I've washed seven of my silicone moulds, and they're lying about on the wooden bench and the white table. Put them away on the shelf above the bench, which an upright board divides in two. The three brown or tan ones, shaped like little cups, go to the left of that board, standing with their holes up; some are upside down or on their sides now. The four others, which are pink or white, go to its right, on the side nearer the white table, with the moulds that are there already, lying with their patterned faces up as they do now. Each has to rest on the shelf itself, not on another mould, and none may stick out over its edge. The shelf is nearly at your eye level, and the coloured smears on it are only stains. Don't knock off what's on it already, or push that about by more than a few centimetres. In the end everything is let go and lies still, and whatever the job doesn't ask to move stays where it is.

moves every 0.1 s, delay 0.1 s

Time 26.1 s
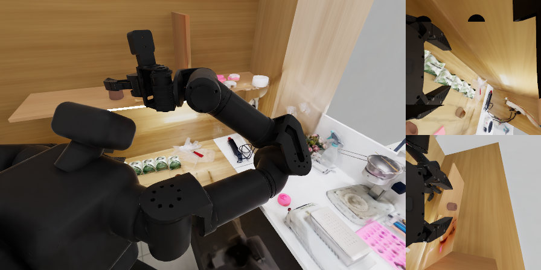C535 R437553404432517572573502569089e549584342 L396672445553559561576497436108e343655329

hold
hold
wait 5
R502502503499501500500e500502500
R507510512498503501500e501509499
R514523525497506502500e502520498
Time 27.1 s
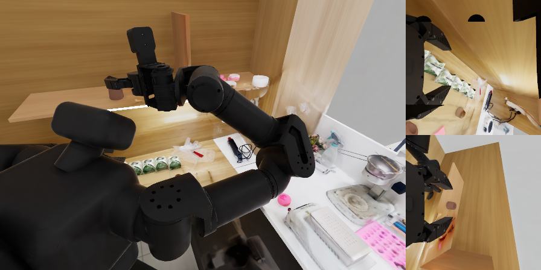C535 R438552404433516573574500568089e549585340 L396672445553559561576497436108e343655329

R521540536495508502500e502531497
R526556541493510501500e501539494
R530570542491511501500e500545490
R531584540490512500500e499550486
R532597534489513499500e497552480
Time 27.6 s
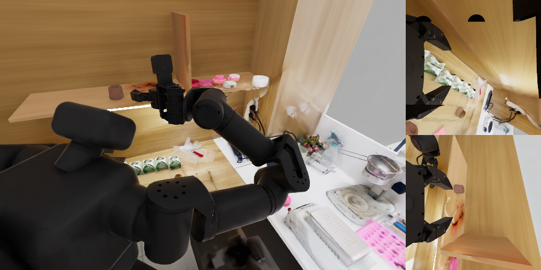C535 R451575423447520582584506553089e550601336 L396672445553559561576497436108e343655329

R530607523487512498500e495552474
R528612511487512497500e493551469
R525614500487511495500e491547465
R519613487486509495500e490542461
R515608477487508495500e489537459
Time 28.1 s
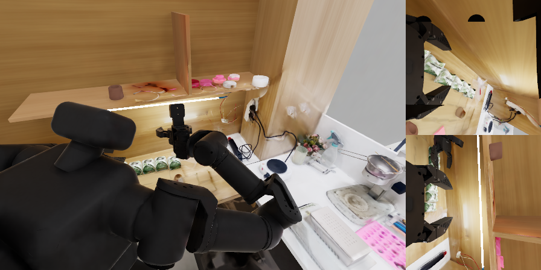C535 R469631431470540587595506530089e547626321 L396672445553559561576497436108e343655329

R510599468488506495500e489531458
R505587463489504495500e489525461
R502573462490503495500e490519465
R499558465491502496500e491513471
R499542472493502498500e493509478
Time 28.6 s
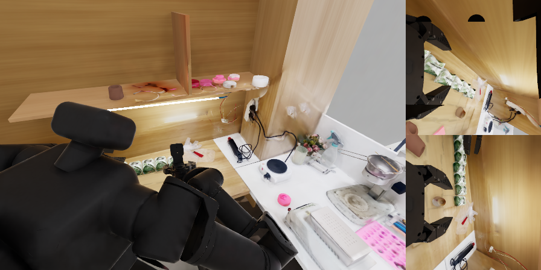C535 R473667418481554582598501522089e542637305 L396672445553559561576497436108e343655329

R499525482496501499500e496505486
R498512491e498502493
R498504496
R498502498
R499502499
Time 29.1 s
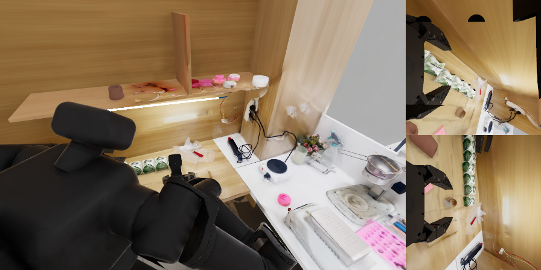C535 R473676412483558579598500521089e540640300 L396672445553559561576497436108e343655329

R499502499
R499502499
R499501499
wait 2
R498510506500500500487
R496520513500500500487
R495528518499500500489
R495527519500500500495
R496522517
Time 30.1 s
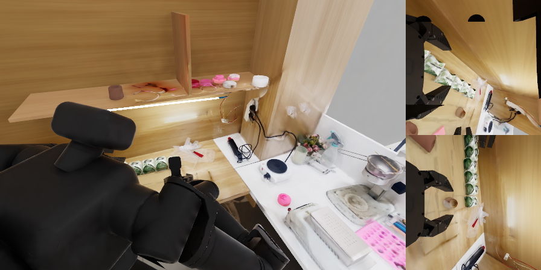C535 R471685418483558579598500521077e537643302 L396672445553559561576497436108e343655329

R497513509
R498510508
R498510510
R498511510
R498508509
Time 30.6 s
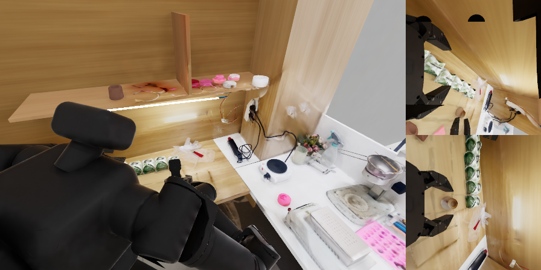C535 R470692422483559579598500521077e533646305 L396672445553559561576497436108e343655329

R499505507
R499504506
R499504506
R499504505
R499504505
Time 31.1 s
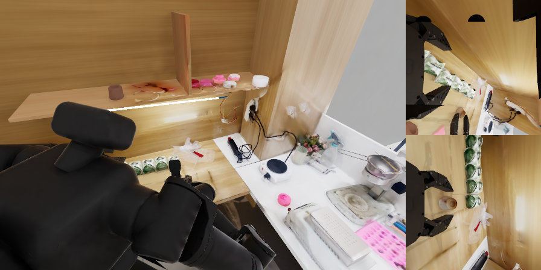C535 R469695425483559579598500521077e532647307 L396672445553559561576497436108e343655329

R499503505
R499501504500500500460
R500499502500500500460
R500499501500500500460
R500499501500500500460
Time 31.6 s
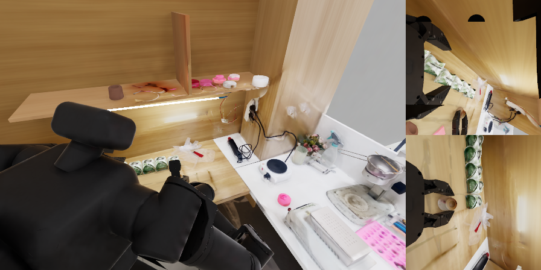C535 R469696425483559579598500521045e531648307 L396672445553559561576497436108e343655329

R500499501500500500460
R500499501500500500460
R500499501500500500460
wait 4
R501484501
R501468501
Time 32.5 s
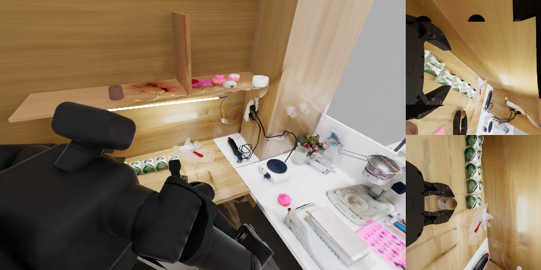C535 R469696425483559579598500521040e531647308 L396672445553559561576497436108e343655329

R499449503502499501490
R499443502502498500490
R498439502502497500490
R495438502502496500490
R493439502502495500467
